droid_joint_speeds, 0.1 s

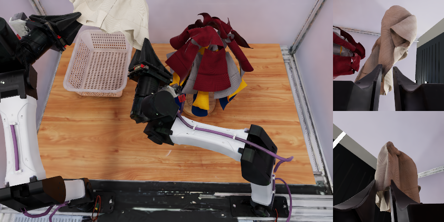R joints 68 109 93 56 73 97, 321 74 464, 97 -15 18, 24 69 -68, 19. L joints 13 75 96 -21 42 -99, 361 250 519, 87 -48 0, 9 15 99, 17. Camera -161 -6 962, 50 3 -87, 3 -100 -2

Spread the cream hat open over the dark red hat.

[0.00, 0.00, 0.01, -0.02, 0.00, 0.00, 1.00, 0.00, -0.02, -0.05, 0.03, 0.00, 0.00, 0.81]
